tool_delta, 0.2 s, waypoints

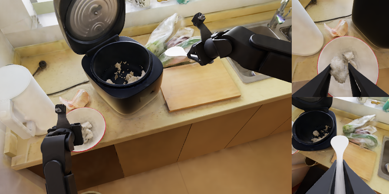R 152 495 504, -44 75 49, 77 3 64, 16. L -261 685 322, -9 75 65, 99 0 14, 41. Camera 773, 0 83 56, 100 0 0

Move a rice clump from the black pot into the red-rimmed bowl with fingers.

R500500500500500500484 L492500510500498502499
